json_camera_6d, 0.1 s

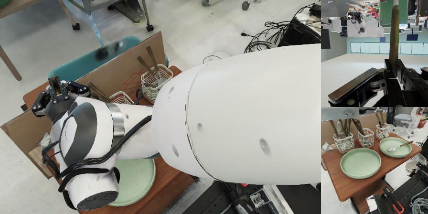R -256 -60 659, -45 -62 64, -89 39 -25, 13. Camera 822, 0 -55 -84
{"arm": {"position": [-0.256, -0.060, 0.659], "rotation": [0.089, 0.680, 0.728, -0.888, 0.385, -0.251], "gripper": 0.013}}

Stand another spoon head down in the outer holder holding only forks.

{"arm": {"position": [-0.261, -0.059, 0.671], "rotation": [0.108, 0.705, 0.701, -0.888, 0.386, -0.251], "gripper": 0.000}}
